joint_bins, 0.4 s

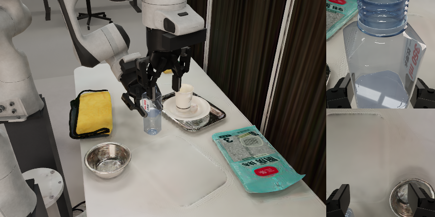R joints -3 -23 0 -141 0 117 21, 416 -276 299, 0 0 -100, -94 -35 0, 60. L joints -30 15 9 -145 -120 131 113, 440 -40 91, 31 -81 -50, -93 -36 0, 52. Camera 246 -867 645, 23 81 -54, 96 -27 0

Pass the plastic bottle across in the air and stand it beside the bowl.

128 128 128 128 128 128 128 181 129 128 127 128 128 128 130 32
